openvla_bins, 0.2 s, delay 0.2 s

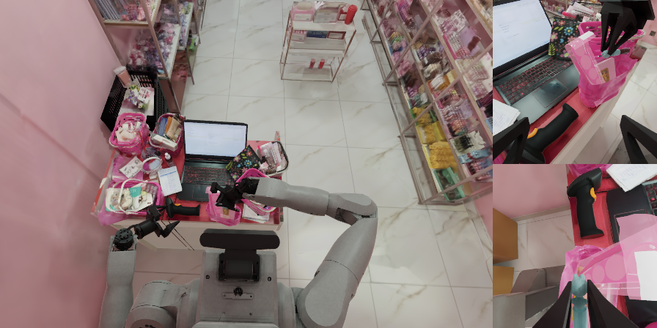R -132 184 1176, -68 41 61, 13 -75 65, 16. L -328 222 1098, 67 -31 67, 65 67 -35, 89. Camera 1318, 2 -48 -88

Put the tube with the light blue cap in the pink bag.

125 130 128 128 126 128 25 128 128 128 128 128 128 253
